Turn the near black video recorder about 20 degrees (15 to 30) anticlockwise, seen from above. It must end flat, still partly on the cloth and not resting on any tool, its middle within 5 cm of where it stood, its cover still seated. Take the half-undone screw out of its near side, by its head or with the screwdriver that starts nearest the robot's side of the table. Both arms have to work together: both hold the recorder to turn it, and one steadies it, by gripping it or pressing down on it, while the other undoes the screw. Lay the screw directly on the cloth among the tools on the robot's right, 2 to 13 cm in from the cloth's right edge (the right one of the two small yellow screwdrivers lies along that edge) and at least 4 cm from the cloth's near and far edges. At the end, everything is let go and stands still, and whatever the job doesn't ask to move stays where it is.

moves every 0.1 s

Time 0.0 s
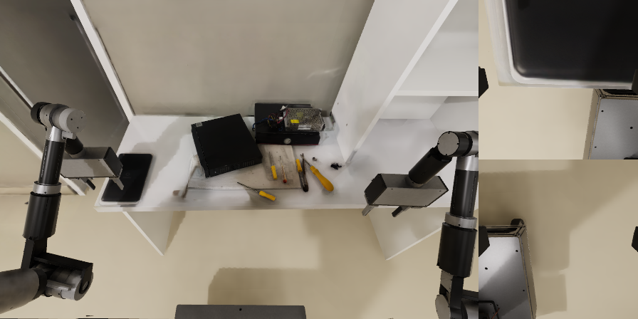C551 R605659325498600498600502497082e614644263 L395655347499600501600501502082e388638280 E500550

R493501504500498501500e496499504
R470502515500491504500e486497513
R443502530500482506500e473493527
R417500540500474508500e461487538
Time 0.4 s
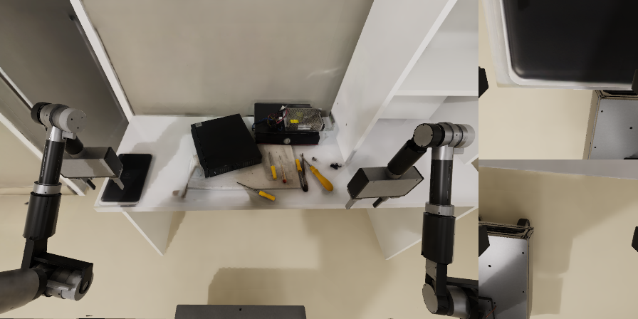C551 R589660334494600498599506515082e607642270 L395655347499600501600501502082e388638280 E500550

R397495543500469508500e452480545
R385489540501466506500e446473548
R380484533503464503500e444466546
R384482524504464500500e444461542
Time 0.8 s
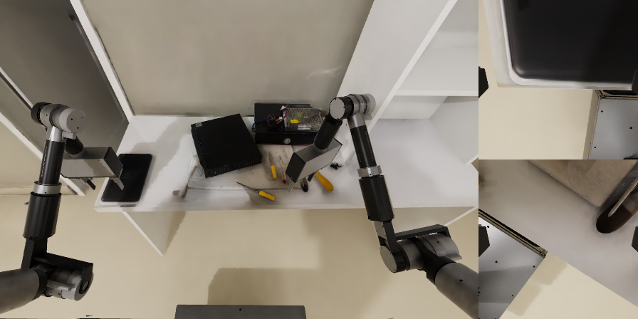C551 R543657351490599496579511561082e586630289 L395655347499600501600501502082e388638280 E500550

R396482515504466497500e447458536
R412484509504470495500e452459529
R431487505505476494500e460463521
R452490502504483494500e470472513
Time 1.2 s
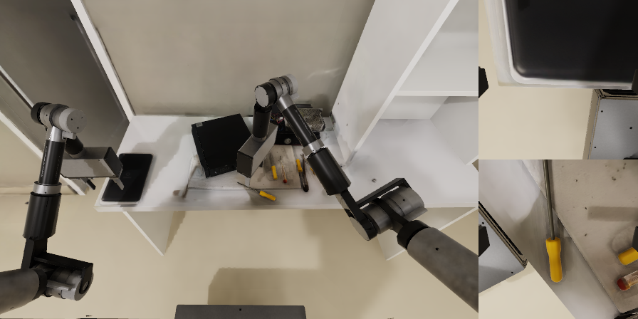C551 R510651356498600500549501587082e569615300 L395655347499600501600501502082e388638280 E500550

R472494500502490496500e482483507
R488498498500496499500e493494502
R496500497
R498500498
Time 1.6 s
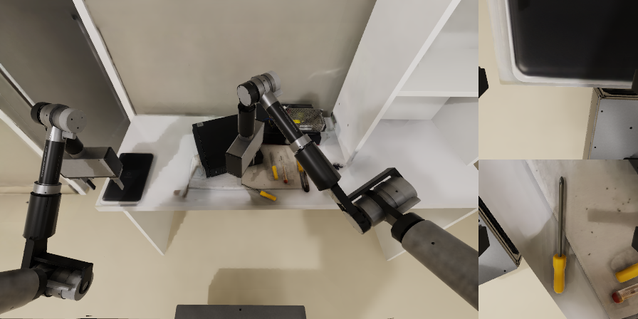C551 R505650356501600501544498590082e564611302 L395655347499600501600501502082e388638280 E500550

R498500498
R498500497
R499500498
hold
L501500502500499500500e501499501
L505501508500496500500e504497505
L510501516500492499500e507495511
L516501523500488498500e511491516
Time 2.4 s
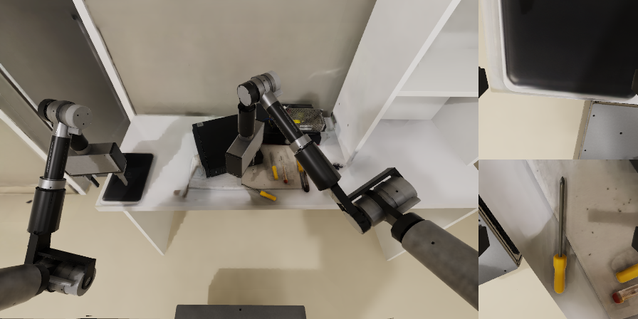C551 R505650356501600501544499590082e564611302 L397656350500600501600500509082e389637282 E500550

L520501529500485498500e514488520
L524501534499483498500e516485524
L528500537499481498500e519482527
L531498539499479499500e521479527
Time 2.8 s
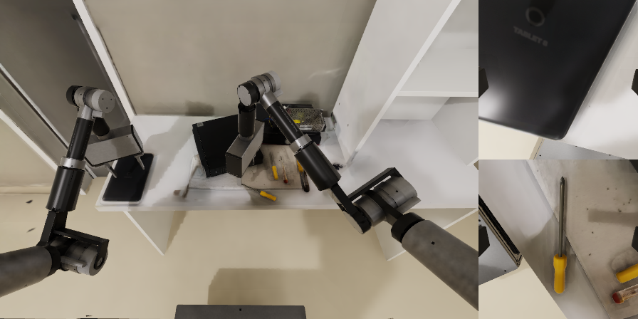C551 R505650356501600501544499590082e564611302 L408657366502600500592498539082e397630292 E500550

L533497538499478499500e522477528
L535496538500478499500e522475527
L536494536500479500500e522473526
L535493533499480501500e522472525
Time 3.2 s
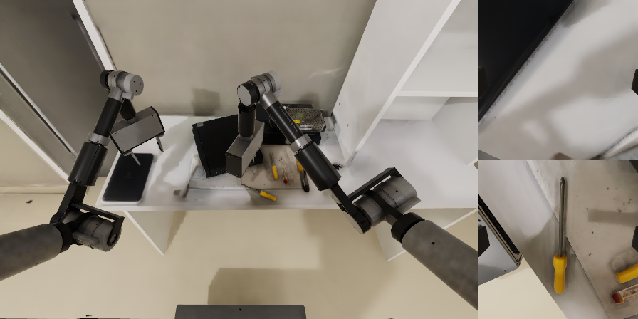C551 R505650356501600501544499590082e564611302 L423656381503600500574498567082e406620303 E500550

L533493529499480501500e521472523
L531492526500481501500e519473519
L527492522500484501500e518475516
L523492518500486501500e516478513
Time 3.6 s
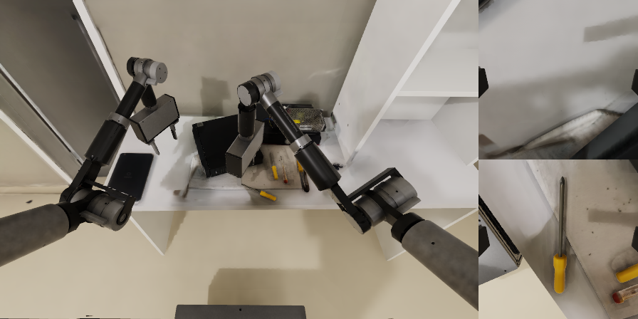C551 R505650356501600501544499590082e564611302 L435653392501600499553500585082e414609311 E500550

L519493514500489501500e512482510
L514495509500492501500e509487507
L508497505501495501500e505493503
L504499502e502498501
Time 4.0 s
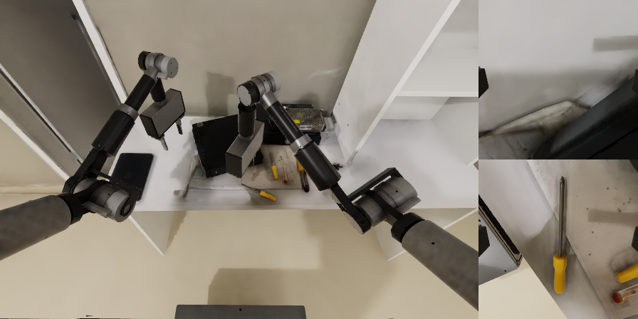C551 R505650356501600501544499590082e564611302 L440651395500600500544500590082e417604314 E500550

hold
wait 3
B504498500
B509496500
B513494500
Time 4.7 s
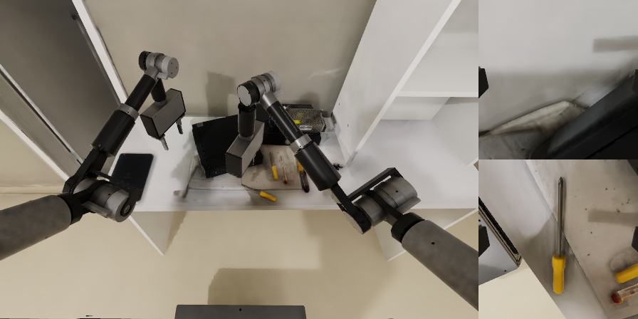C551 R505650356501600501544499590082e565611302 L440651395500600500544500590082e418604314 E500550

B516493500
B517492500
B518492500
B518492500
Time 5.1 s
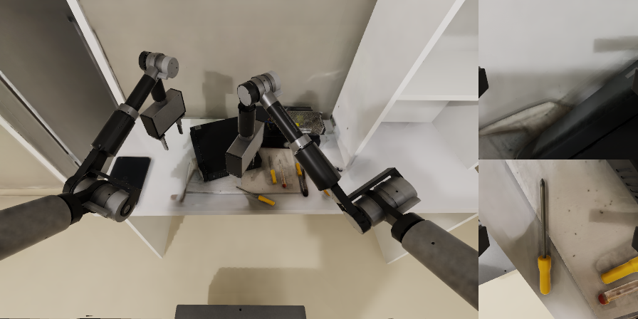C551 R507649357501600501545499589082e566610302 L443651397500600500545500589082e419603316 E500550

B518492500
B518492500
B517492500
B517491500
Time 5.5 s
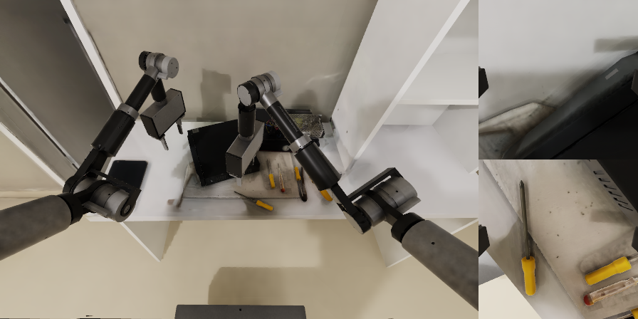C551 R502651356501600501543499590082e562612302 L437652395500600500543500590082e415604314 E500550

B517491500
B518491500
B518492500
B518492500
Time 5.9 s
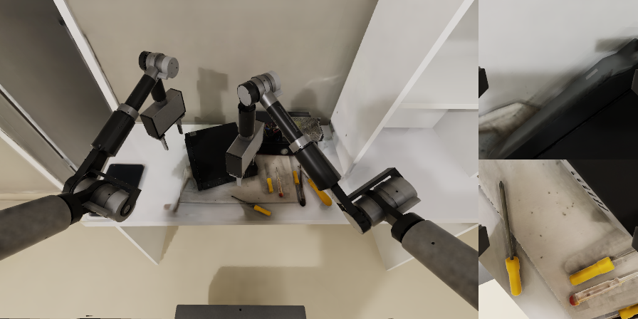C551 R504652356501600501544499590082e563613302 L439653395500600500544500590082e416606314 E500550

B518492500
B517492500
B517492500
B517492500
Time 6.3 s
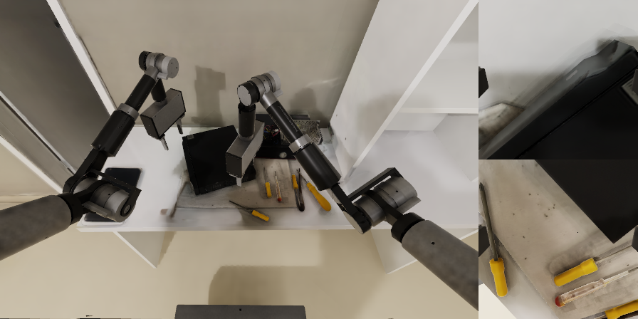C551 R503652360501600501542499591082e564613306 L438653398500600500542500591082e416606316 E500550

B517492500
B518491500
B518491500
B518491499
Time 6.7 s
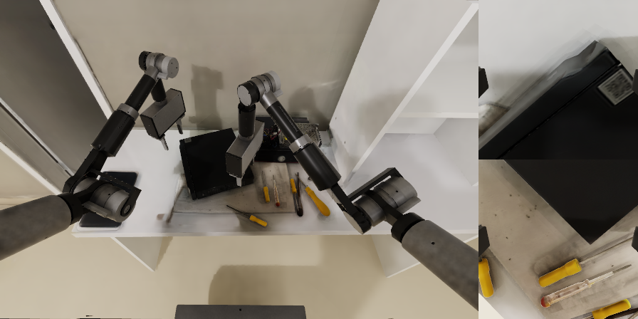C551 R503649363501600501543499590082e563610310 L438650402500600500543500590082e416603320 E500550

B518492500
B517492500
B517492500
B517492500
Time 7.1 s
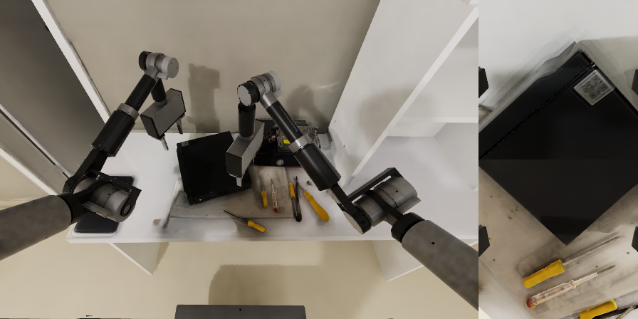C550 R505648359501600501544499590082e564609304 L440650398500600500544500590082e417602317 E500550

B518492500
B518492500
B518491500
B513493500
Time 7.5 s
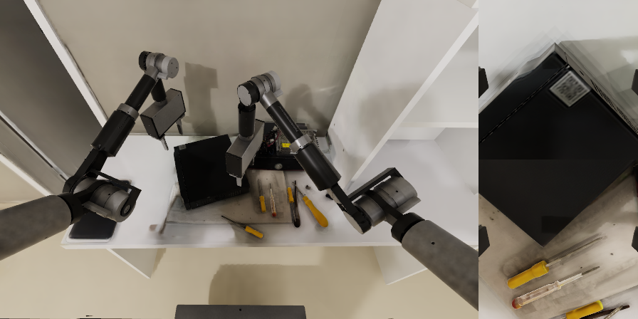C550 R504650359501600501545499589082e562611304 L439651399500600500545500590082e415603317 E500550

B508495500
B504497500
hold
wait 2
R499504496500500500495 L499504497
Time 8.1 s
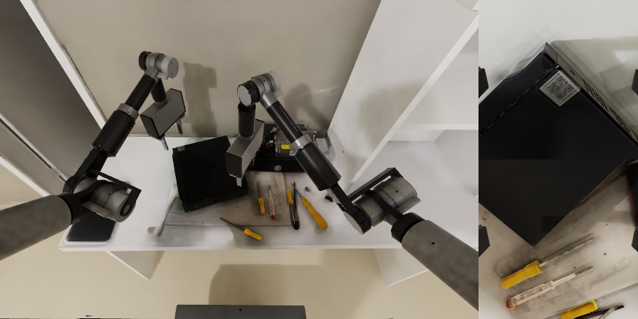C551 R503649356500600501543499590081e563611302 L438650395500600500543500590082e415603313 E500550

R498508492501500500495 L499508494499501499500
R498510491 L499510493
R499506495 L499506496e488505499
R499505496 L499506496e486505500
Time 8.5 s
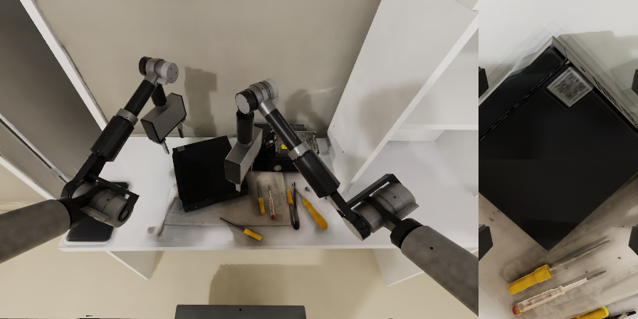C551 R502652353500600502542498591079e563613300 L438653392501600499544500590082e413606312 E500550

R499507495 L497507497
R499508494 L499508496
R499507495 L500506496
R500507497 L500506498e490503499
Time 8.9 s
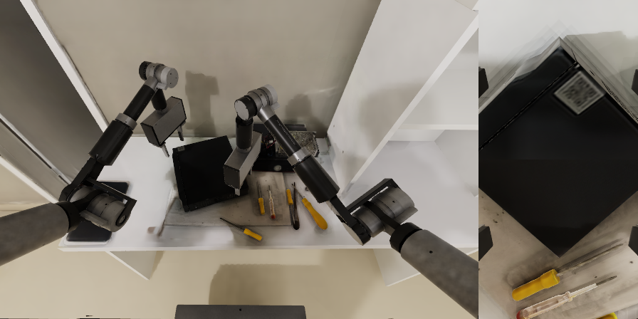C551 R501655351500600502542499591079e563615298 L438656391501600499544500590082e412608311 E500550

R500506499 L499507499e488501501
R500506500 L497507500
R500506500 L499506500
R501505500e506501502 L500505500
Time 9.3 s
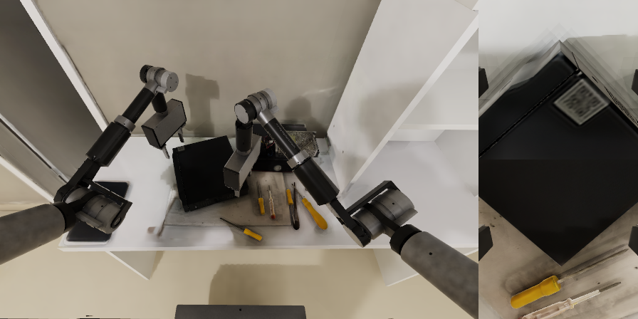C551 R501657351500600502542498591079e563616298 L438658391501600500544500590082e409608311 E500550

R501505500e506500503 L500504500
R501504501 L500503500e492499501
R500503500500501500484 L499503500500501500480e490499502
R500503500500501500484 L498504500500501501480
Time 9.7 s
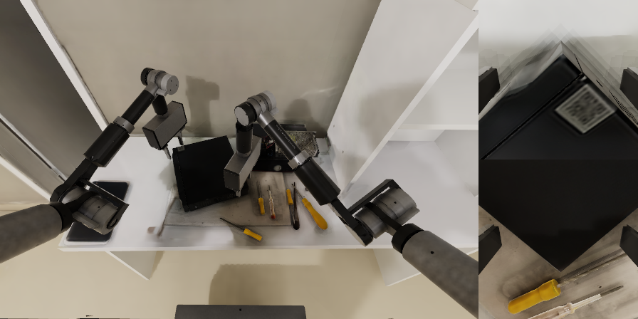C551 R501659351500600502543498590066e565616298 L438660391501600500544500590066e407608311 E500550

R500503500500500500494 L499503500500500500493
R501503500 L500503500
R501503500 L500502500
R500503500 L500503500
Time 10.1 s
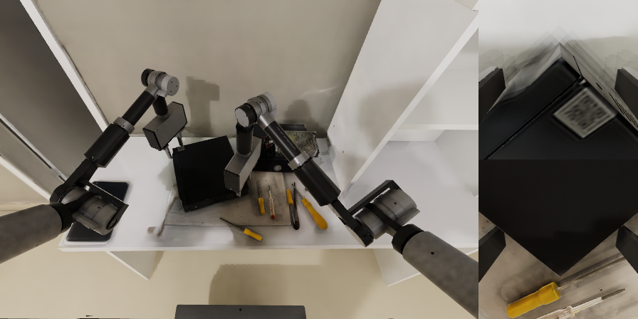C551 R501660351500600502543498590063e565617298 L438661391501600500544500590062e406608311 E500550

R500503500 L500503500e493498502
R500503499 L500502500e492498502
R500503500 L498502500
hold
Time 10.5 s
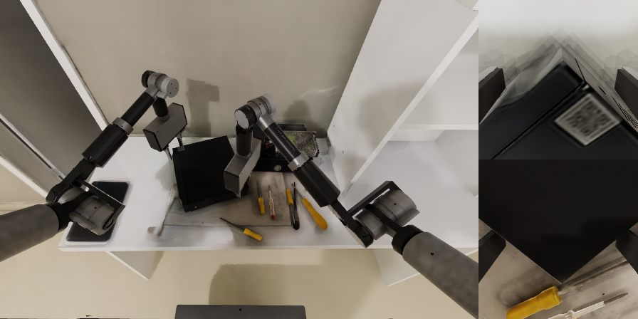C551 R501661351500600502543498590063e565617297 L438662391501600500544500590062e404608311 E500550

R500501500500500500473 L500502500500500500479
R500502499500500500473 L500503500500500500479
R501503499500500500488 L501502500500500500492
R500502500500500501494e505499503 L501502499500500500495
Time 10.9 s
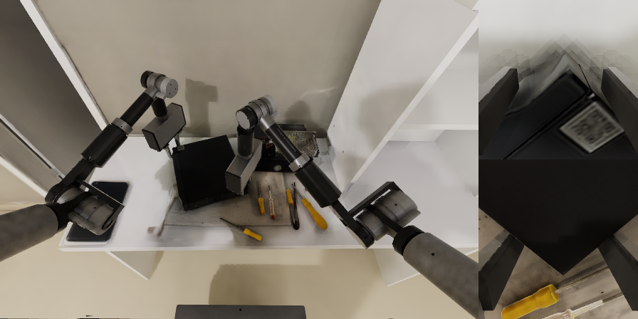C551 R503662351500600502543498590041e566617297 L436662392500600500544500590046e404608311 E500550

R500502501500500500495e504498504 L501502499500500500495e494498501
R500501501500500500495 L501502499e494498502
R499500500500500500506 L500501500500500500506
hold
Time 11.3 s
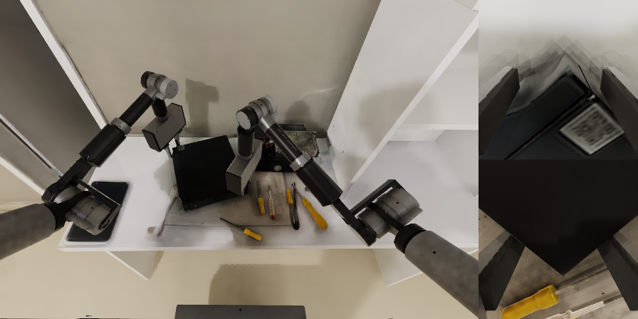C551 R503662351501600501543499590041e567617298 L436663392500600501544499590046e402608312 E500550

L502501499
L502501499
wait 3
R499499500500500501490 L501496499499500500490
R499498501 L502491499
R499499501500500503495 L502489499500500503500
R499499500499500506500 L502489498499500505500
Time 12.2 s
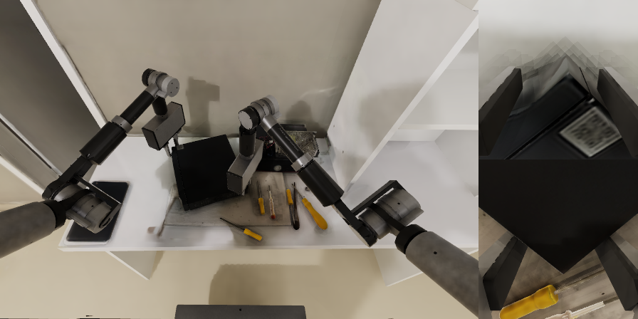C551 R503662351498600500543500590037e568618298 L435660391496600499543502590042e403607312 E500550

R500500501499499505500 L501492496499499503500
R501500502500498502500 L501496495500498502500
R501500502500496501506 L500499492500497501507
R502500502500495501500 L499500489500496500500e492507496
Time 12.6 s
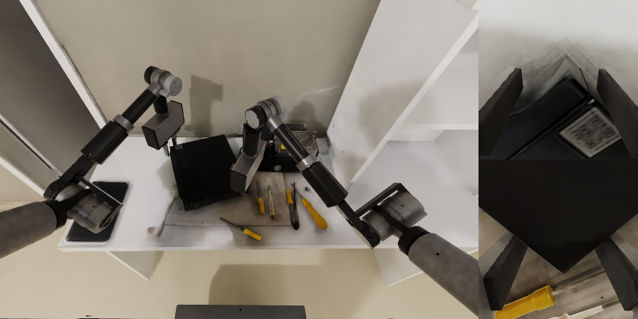C551 R504662351495600499539503592037e570619298 L434658389492600499539504592042e403607312 E500550

R502500502500495500500 L498500489500495499500e490508495
R502499502501495500500 L497501489500495499500
R501499502501495500500 L498500488500495499500
R502500503500495500500 L499500488499495500500
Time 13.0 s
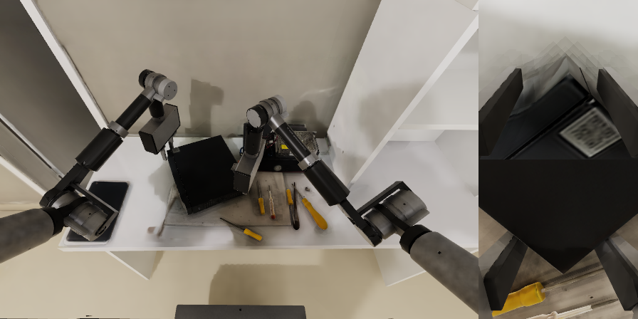C551 R505662352495600499532503595037e571618299 L433658384493600498531504595042e400611310 E500550

R502500503500495501500 L499501489499495500500
R502500503500495501500 L499500489500495499500
R501500503500495500500 L499500488500495499500
R501499503500495500500 L499501488500495499500
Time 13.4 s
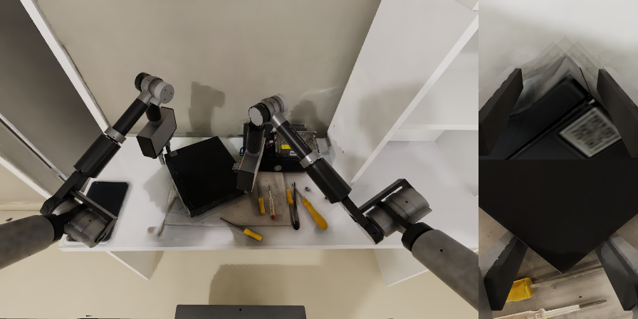C551 R506662353495600498525503597037e572618300 L431658380493600497524504597042e400614307 E500550

R501499503501495500500 L499501488500495499500
R501500503501495500500 L499500488500495500500
R501500502500495500500 L499500488500495500500
R501499503500495500500 L500500489500495499500
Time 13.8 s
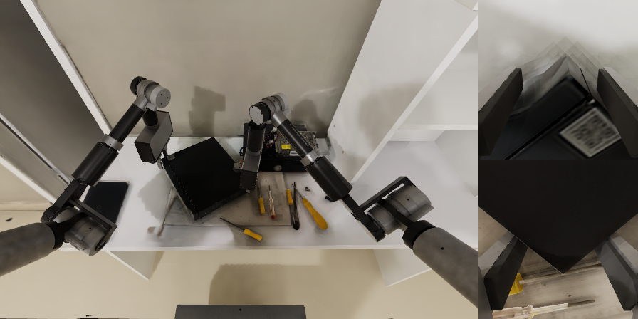C551 R506662354495600498517503598037e573617301 L430658375494600497516504599042e399618304 E500550

R500499503500495500500 L500500489500495499500
R500500503500495500500 L500500488500495500500
R500500503501495500500 L500502490500496499500
R500499502501496499500 L501504493501497498500
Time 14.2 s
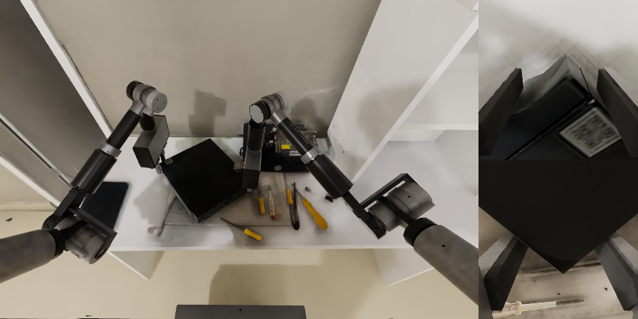C551 R507662355496600498510502599037e573616302 L429659370494600497509504600042e399622300 E500550

R500500501502498497500 L502507495502498496500
R499500501502499496500 L502509496502499495500
L501507497501500497500
R498499500501499499514 L501502499500500499514
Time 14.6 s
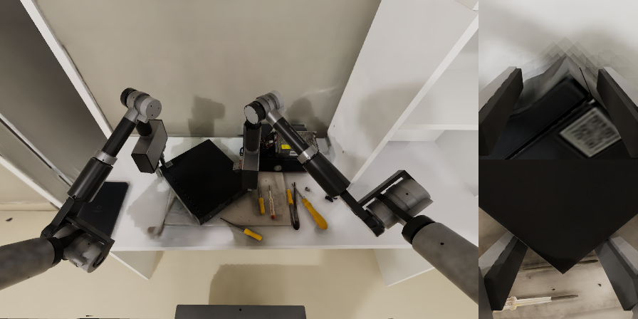C551 R507662355500600500508500600041e572615302 L430662369499600499507501600046e397625297 E500550

R499499500501500499514e495503496 L502500500500500499514
R501496498501502501515e499507494 L501496500501501499513
R502494495501502504511 L500493500500500500508
R504490493502504506514 L500490500500500500510
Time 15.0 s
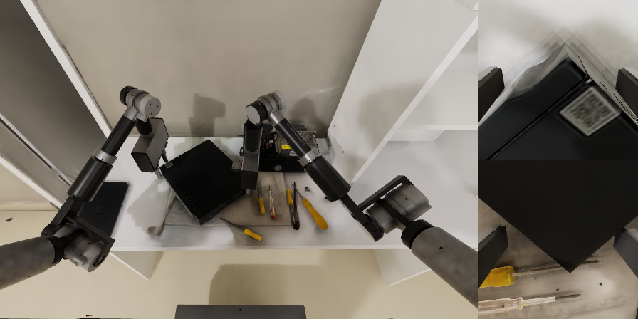C551 R506660354496600503510497599065e572617300 L431659369500600500509500600066e398625297 E500550

R507488492502506507511 L500487501500500500508
R506490493502504506500 L500488500
R506491494501503505500 L500489501
R503495497501502503500 L500494501
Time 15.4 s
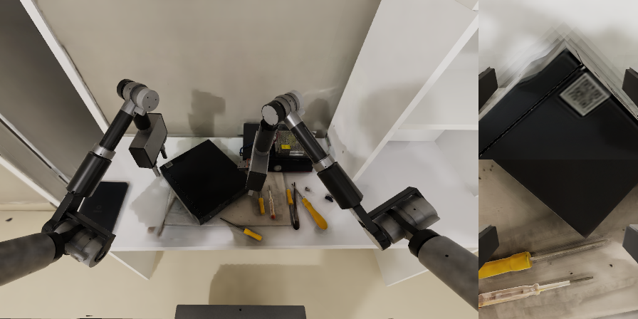C551 R508655351488599506516496599071e577622297 L431655369500600499509501600071e398623299 E500550

L501498500
hold
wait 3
R499500498500501501500 L501500500
R497500497501502503500 L503500499
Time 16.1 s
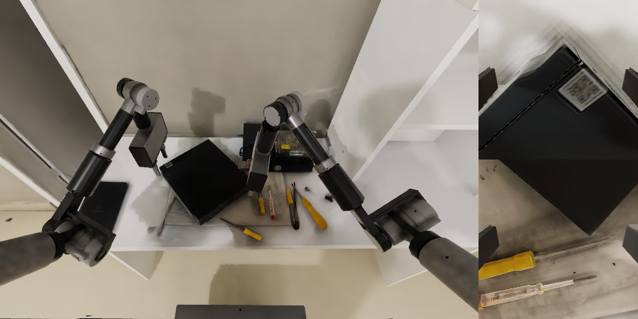C551 R508655350487599506517496598071e578623296 L431655369500600500509500600071e399623299 E500550

R494501494502504506500 L506500497
R492502492502506508500 L509500496
R492502490502506508500 L510500496
R491501489502506509500 L511499496
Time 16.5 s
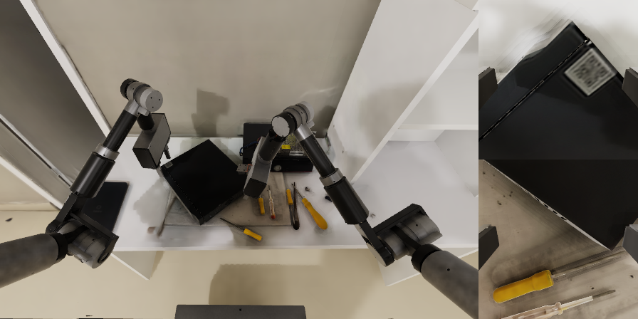C551 R504655347476596511526495597071e579629290 L435654368501600499508500600071e401623299 E500550

R490502489502507510500 L511499496
R491502489503507509500 L511500496
R491502489503506509500 L511500496
R491502489502506509500 L511500496
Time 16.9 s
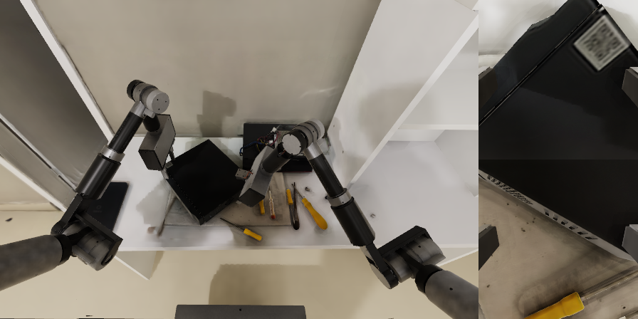C551 R500656343464592518536495593071e581636280 L439654366501600499508500600071e403624298 E500550

R491502489502506509491 L512499496500501500500e499499501
R491502489503506509491e508514477 L512499496e498499502
R491502488502506509491 L510500496501502500500
R492502488502506508494 L510500496500503500500
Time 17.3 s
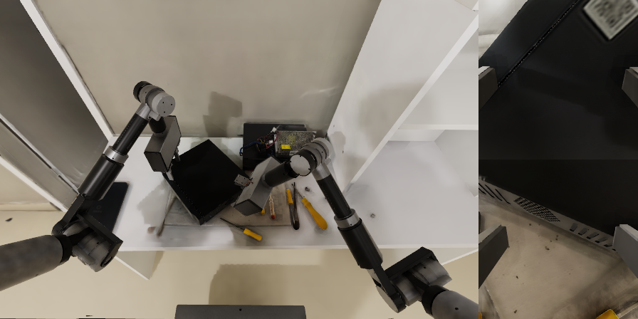C551 R496656339454585526545497589060e584642270 L444654364501600500510500599071e404624299 E500550

R491502489502506508492 L511500496
R491502489502506509493 L511499496500502500500
R491502489502506509492 L511499496500503500500
R491502488502506508493 L511500496e498498502
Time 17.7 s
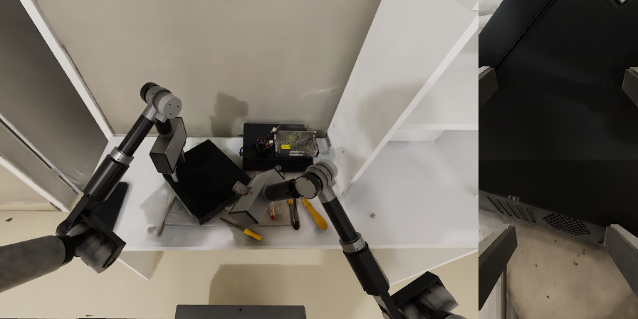C551 R492656336447578533552500585050e585646260 L448654363501600500513500599071e406624299 E500550

R491502488503506508492 L511500496500502500500e497498503
R491502488503506509493 L510499496501503500500
R491503488502506509492 L511499496
R491503488502506508493 L511500496500502500500
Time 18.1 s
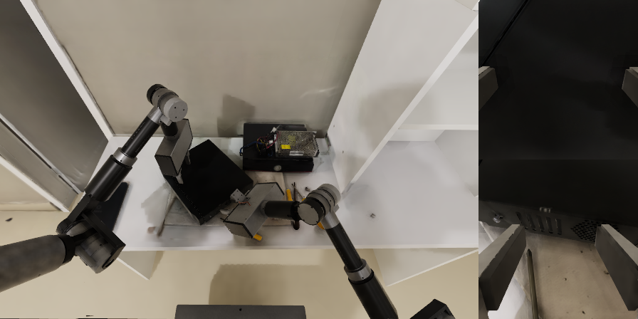C551 R488656331440568543561504579039e586650244 L453653361501600500517500599071e406623299 E500550

R491502488502506508492 L511500496500503500500
R491502488502506509493 L511499496e498496504
R491503488502506508492 L511499496500502500500e497495505
R492503488501506507493 L508499497500503500500
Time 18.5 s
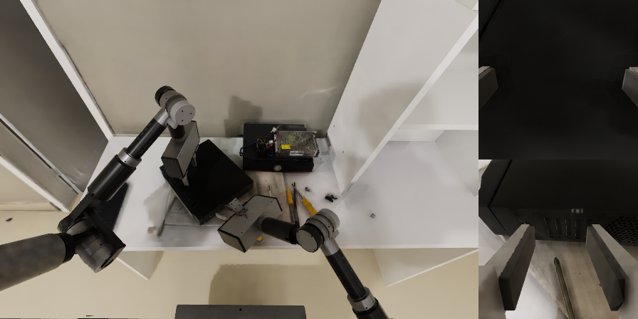C551 R484657327437558551567509573028e587652231 L458653359501600500520500598071e407622300 E500550

R494501492500503505500 L506500498
R495502493501503505493 L506500498
R494501493502504506494 L507500497500502500500
R494502491501503505500 L507500497e497496505
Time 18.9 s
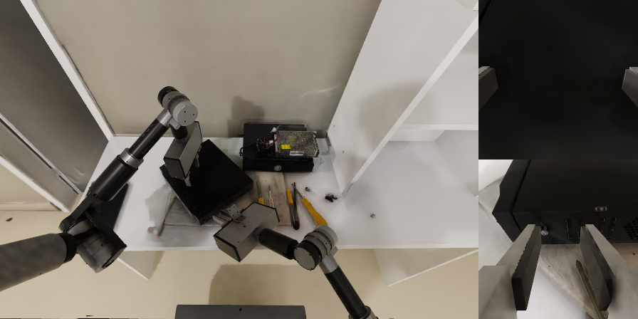C551 R481656324435552556570513570022e587651222 L461653358501600500522500597071e408622300 E500550

R494502494501503505500 L507500497e496495506
R495503494501504505500 L505499498500501501500
R495504494501504505500 L506499498
R497503496500502503500 L505500499500501500500
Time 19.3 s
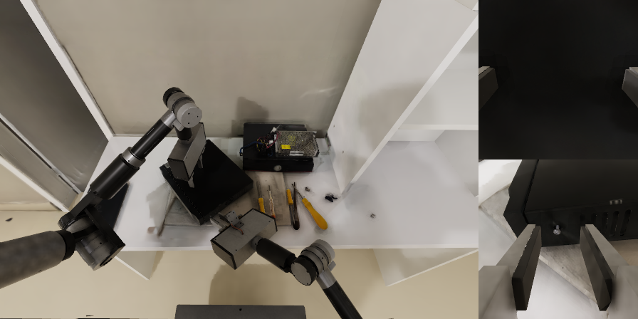C551 R480657322434546560573516567022e587651215 L463653357501600500523500597071e407620302 E500550

R498504498500501502500 L503501499
R497504500501502502500 L503501499500501500500e495497504
R498505500501502502500e496498490 L504501499e494496505
R498504500501502503500 L502501499
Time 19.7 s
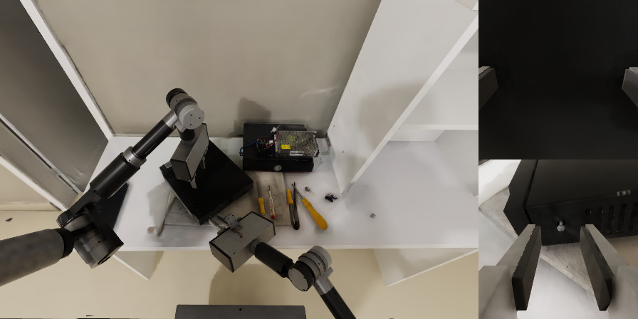C551 R479659322435543562574518565022e586650212 L465653356501600500525500597071e407620303 E500550

R498504500 L502501499500501500500
R499504500500501501500 L501501499
R499503501 L500502500
R499503501500501501500 L500502500
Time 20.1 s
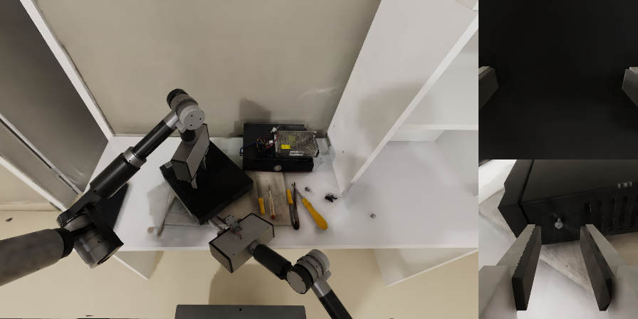C551 R478660323435541564574519564022e586650211 L465653356501600500525500597071e406619303 E500550

R499502501 L501502500e494497504
R499503500500500501500 L500502500e493496504
R499502501500501502500 L499501501
R499502501 L500502500
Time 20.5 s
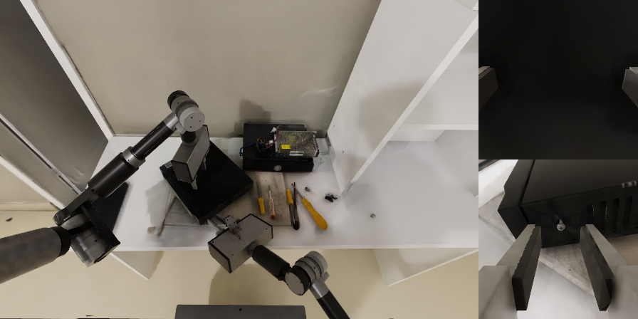C551 R478661323435540564575521563022e586650210 L465654356501600499526500597071e405619303 E500550

R499503500
R499502500501500501500 L500502500
R500501501
R500503500500501500500 L500502500
